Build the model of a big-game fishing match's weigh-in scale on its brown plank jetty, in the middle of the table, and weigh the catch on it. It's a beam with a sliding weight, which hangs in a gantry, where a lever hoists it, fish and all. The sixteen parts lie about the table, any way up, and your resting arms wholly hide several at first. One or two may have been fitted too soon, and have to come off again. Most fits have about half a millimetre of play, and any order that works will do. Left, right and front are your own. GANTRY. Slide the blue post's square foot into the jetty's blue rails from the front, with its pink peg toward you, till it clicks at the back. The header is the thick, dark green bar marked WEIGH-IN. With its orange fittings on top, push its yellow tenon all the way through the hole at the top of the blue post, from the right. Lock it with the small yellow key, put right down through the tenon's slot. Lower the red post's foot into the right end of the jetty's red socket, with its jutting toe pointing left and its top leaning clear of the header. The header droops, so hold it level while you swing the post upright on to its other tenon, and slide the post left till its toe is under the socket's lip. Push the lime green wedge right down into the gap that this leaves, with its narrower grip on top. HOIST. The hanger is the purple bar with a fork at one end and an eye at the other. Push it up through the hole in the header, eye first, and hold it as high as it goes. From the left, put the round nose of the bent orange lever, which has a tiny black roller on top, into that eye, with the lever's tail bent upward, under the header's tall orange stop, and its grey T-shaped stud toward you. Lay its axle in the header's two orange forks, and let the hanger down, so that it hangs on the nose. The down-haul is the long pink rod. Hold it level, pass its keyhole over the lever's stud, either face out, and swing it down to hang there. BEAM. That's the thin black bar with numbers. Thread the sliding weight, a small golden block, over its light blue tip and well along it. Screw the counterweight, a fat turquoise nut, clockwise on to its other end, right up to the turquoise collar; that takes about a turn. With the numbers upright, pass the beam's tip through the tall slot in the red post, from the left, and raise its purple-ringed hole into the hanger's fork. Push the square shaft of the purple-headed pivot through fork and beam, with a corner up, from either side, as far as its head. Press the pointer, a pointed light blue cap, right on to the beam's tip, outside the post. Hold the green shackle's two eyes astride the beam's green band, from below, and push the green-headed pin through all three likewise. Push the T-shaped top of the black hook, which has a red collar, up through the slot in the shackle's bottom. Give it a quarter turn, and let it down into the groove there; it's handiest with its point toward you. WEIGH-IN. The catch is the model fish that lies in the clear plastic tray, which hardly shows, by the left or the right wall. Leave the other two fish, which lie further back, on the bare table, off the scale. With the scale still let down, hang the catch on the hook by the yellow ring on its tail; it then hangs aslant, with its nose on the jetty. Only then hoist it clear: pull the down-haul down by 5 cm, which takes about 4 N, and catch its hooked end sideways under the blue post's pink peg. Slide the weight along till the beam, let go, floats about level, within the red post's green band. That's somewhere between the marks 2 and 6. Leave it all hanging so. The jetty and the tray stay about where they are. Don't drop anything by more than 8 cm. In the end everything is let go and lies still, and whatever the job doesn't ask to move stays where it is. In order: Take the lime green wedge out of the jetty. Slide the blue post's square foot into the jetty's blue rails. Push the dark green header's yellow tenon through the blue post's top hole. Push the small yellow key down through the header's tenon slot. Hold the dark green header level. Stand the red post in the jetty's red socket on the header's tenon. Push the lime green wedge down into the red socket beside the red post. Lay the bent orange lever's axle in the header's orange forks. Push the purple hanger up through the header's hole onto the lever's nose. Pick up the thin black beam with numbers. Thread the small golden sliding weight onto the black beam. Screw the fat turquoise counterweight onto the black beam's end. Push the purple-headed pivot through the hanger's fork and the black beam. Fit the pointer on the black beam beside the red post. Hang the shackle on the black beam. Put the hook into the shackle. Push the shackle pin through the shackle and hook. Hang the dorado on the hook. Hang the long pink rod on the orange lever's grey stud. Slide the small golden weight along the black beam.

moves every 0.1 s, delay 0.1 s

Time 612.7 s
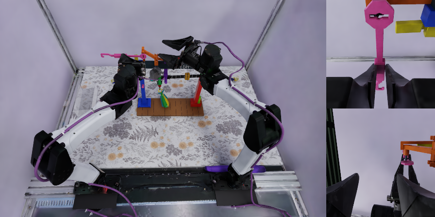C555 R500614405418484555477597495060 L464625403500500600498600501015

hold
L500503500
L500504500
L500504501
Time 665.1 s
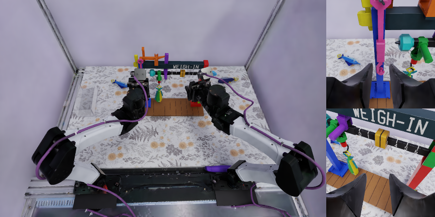C555 R532655393461510591592500539037 L479654396498497600600501502027

hold
hold
hold
hold
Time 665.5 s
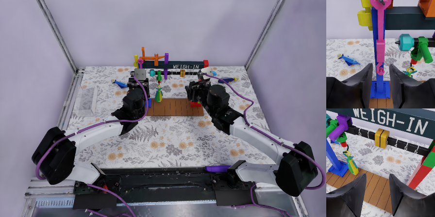C555 R532655393461510591592500539037 L479654396498497600600501502027

hold
hold
hold
hold
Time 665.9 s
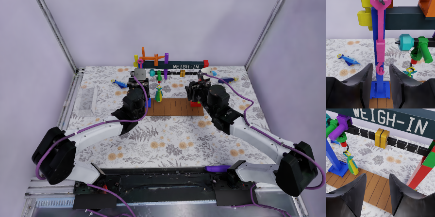C555 R532655393461510591592500539037 L479654396498497600600501502027

hold
hold
hold
